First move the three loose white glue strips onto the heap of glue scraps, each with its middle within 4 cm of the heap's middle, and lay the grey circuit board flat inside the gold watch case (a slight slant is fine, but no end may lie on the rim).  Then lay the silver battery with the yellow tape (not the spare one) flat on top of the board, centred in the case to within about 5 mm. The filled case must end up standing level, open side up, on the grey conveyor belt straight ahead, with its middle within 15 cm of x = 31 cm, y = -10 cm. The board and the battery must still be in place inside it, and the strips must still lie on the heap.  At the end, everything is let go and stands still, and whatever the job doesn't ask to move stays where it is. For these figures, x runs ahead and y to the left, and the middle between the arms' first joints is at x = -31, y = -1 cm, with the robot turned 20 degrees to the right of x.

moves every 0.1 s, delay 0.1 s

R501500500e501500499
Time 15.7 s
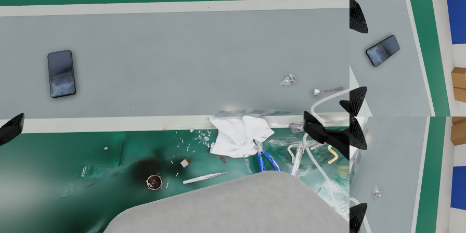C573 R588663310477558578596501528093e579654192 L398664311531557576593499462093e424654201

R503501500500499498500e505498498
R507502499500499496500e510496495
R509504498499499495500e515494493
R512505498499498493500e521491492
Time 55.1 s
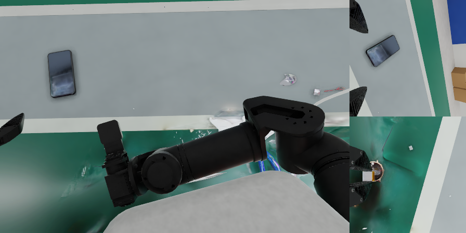C573 R467706276493597523595499533018e555625275 L398664311531557576593499462093e424654201

R496501496
R498500498e500498501
Re500495504
Re500495504
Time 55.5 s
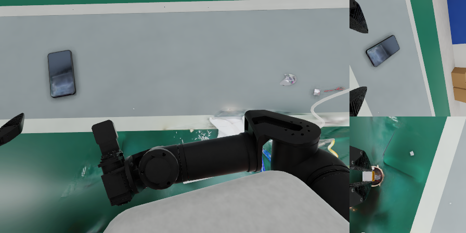C573 R465706275493597521594499534018e555632270 L398664311531557576593499462093e424654201

R500504500
R500508500
R500511500
R499511499e500502498
R499508499e500501499
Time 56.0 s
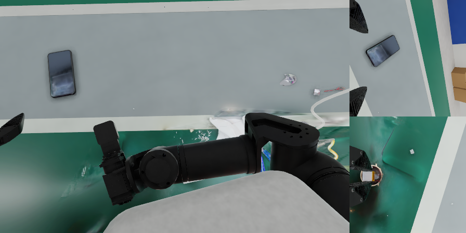C573 R466709276493597521594499534018e555634269 L398664311531557576593499462093e424654201

R499506498e500499501
R499504500e500498502
R499503499e500497502
Re500496504
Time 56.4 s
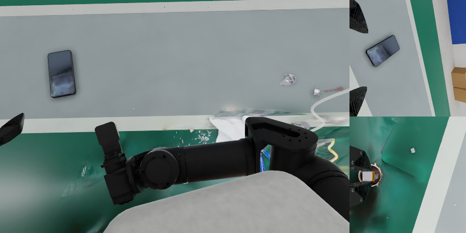C573 R466712276493597521594499534018e555635267 L398664311531557576593499462093e424654201

Re500495504
Re500495505
Re500495505
R499500500500500501514
R499500500500500501506
R501497500
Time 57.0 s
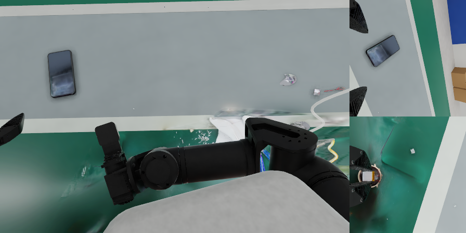C573 R465712276492597521594500534021e555635267 L398664311531557576593499462093e424654201

R500495500e499491508
R500493500502499500500e500489510
R500492502505497501500
R500493501508493503500
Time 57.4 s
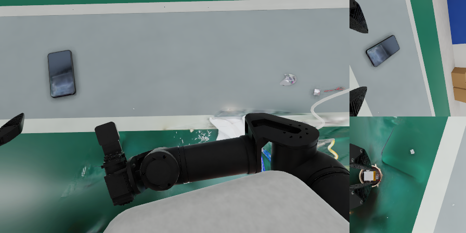C573 R465710275492597522594500535023e556633269 L398664311531557576593499462093e424654201

R501494502510491504500
R501495501508493503500
R500495501506495503500
R500497501503497502500e502493506
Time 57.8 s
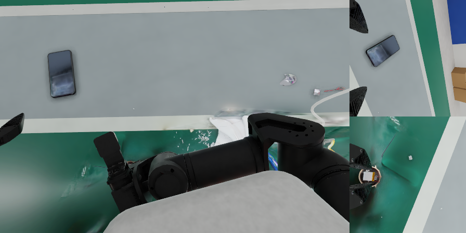C573 R465707276484593532590500544023e558633270 L398664311531557576593499462093e424654201

Re500493506
R501499502
hold
hold
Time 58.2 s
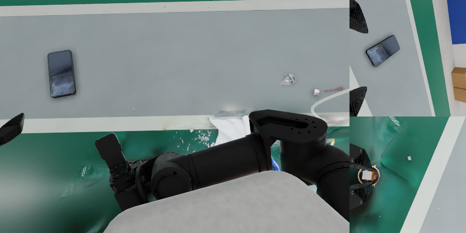C573 R465707276483593534589500545023e559631272 L398664311531557576593499462093e424654201

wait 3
R499501500500500500535
R499503500500500500535
R500506500500500499526
R501509500500501499510
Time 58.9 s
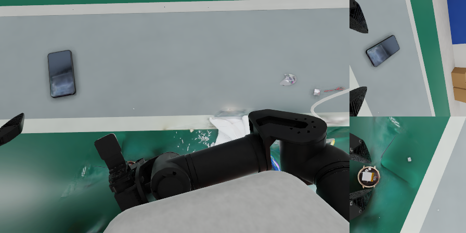C573 R465707276483593534589500545052e559631272 L398664311531557576593499462093e424654201

R500510499
R500512499
R500510500
R501509500
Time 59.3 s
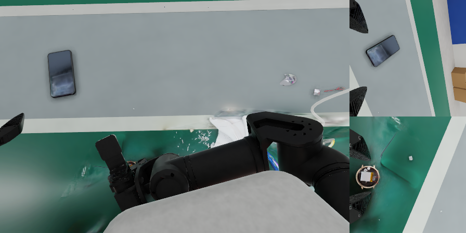C573 R465711276483593534589500545057e558632271 L398664311531557576593499462093e424654201

R501507500
R501505499
R500503499
hold
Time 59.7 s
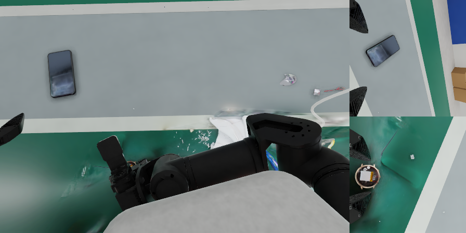C573 R465713276484593534589500545057e558632270 L398664311531557576593499462093e424654201

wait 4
R500500500500500500494
R500500500500500500494
R500500500500500500489
R500500500500500500489
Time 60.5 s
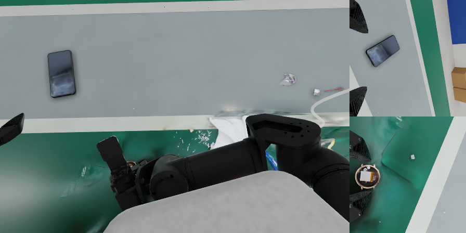C573 R465713276484593534589500545051e558633270 L398664311531557576593499462093e424654201

R500500500500500500489
R500500500500500500489
R500500500500500500489
R500500500500500500489
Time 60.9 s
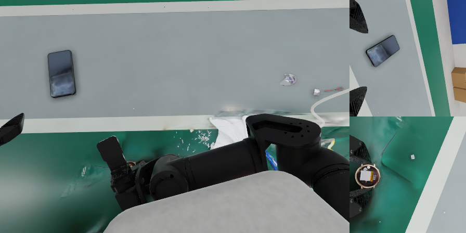C573 R465713276484593534589500545043e558633270 L398664311531557576593499462093e424654201

R500500500500500500494
R500500500500500500494
R500495500500500500494
R500489500500500500504
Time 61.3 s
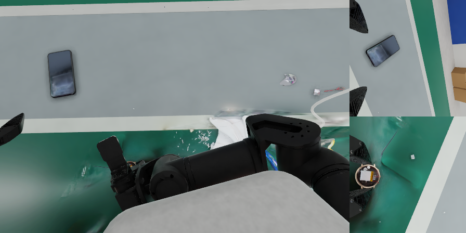C573 R465713276484593534589500545043e558632270 L398664311531557576593499462093e424654201

R500486501
R500486503
R501492502
R501496502
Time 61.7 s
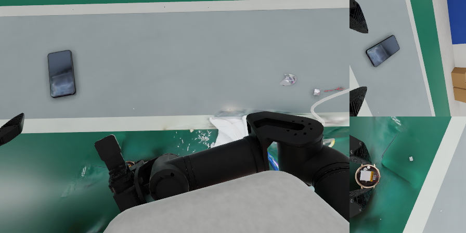C573 R464709276483593533589500545043e558632271 L398664311531557576593499462093e424654201

R501499502
R501499502
R501499502
hold
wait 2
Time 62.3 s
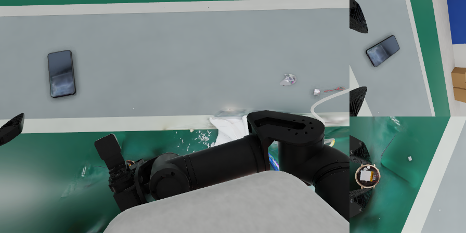C573 R465708276484593534589500545043e559631272 L398664311531557576593499462093e424654201

hold
R502500506500500500490
R504500513
R509499530
R513500542
R517499553
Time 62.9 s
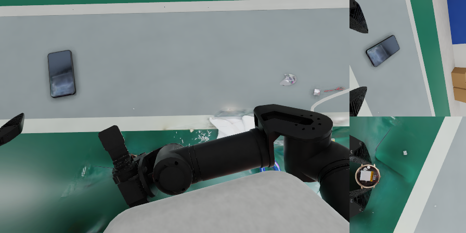C573 R467708283483593533589500546043e561628274 L398664311531557576593499462093e424654201

R517499555
R518498559
R519498559
R519498558
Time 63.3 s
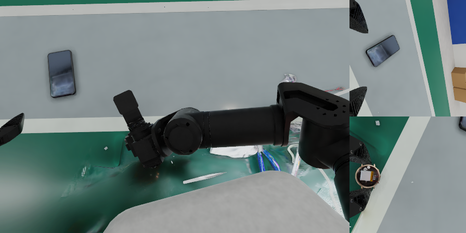C573 R474708304483593533589500546043e566621279 L398664311531557576593499462093e424654201

R519499558
R519499558
R519498558
R517499554
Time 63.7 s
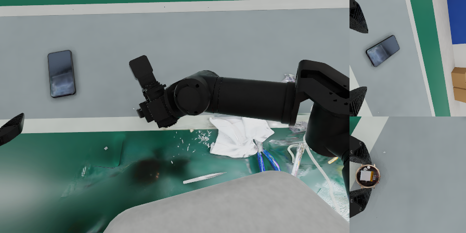C573 R482708326483593533589500545043e566614282 L398664311531557576593499462093e424654201

R516502551
R513506537
R509508527
R504511512
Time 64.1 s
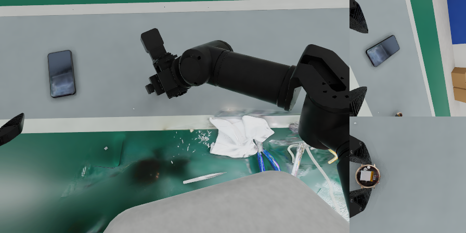C573 R487710345483593533589500545043e561610284 L398664311531557576593499462093e424654201

R503510506
R501509500
R500508499
R499505499
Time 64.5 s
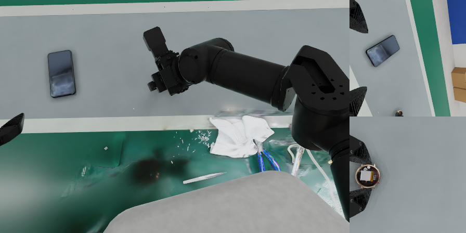C573 R488712346484593534590500545043e558610284 L398664311531557576593499462093e424654201

R499503499
R500502499
R500502499
R500502499
hold
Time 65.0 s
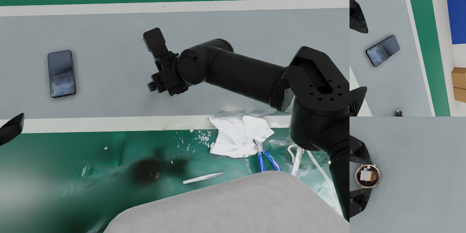C573 R488713346484593534590500545043e558610284 L398664311531557576593499462093e424654201

hold
hold
hold
R500500500500499500518
R500500500500499500518
